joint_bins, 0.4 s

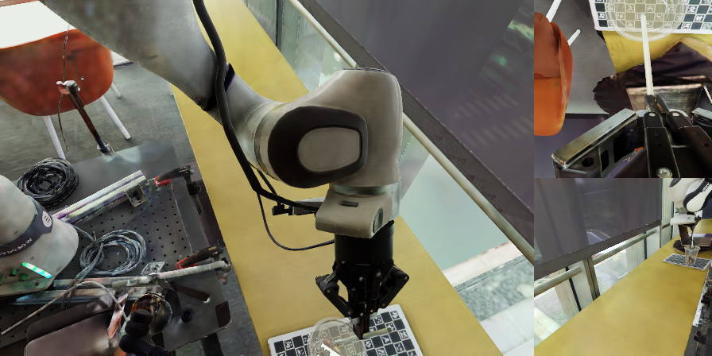R joints 4 24 -35 -110 -38 133 95, 518 -406 259, -20 -61 -77, 98 -16 -12, 4. Camera 356 -457 756, 21 56 -80, 94 -35 0

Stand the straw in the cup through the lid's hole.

128 128 128 128 128 128 128 0
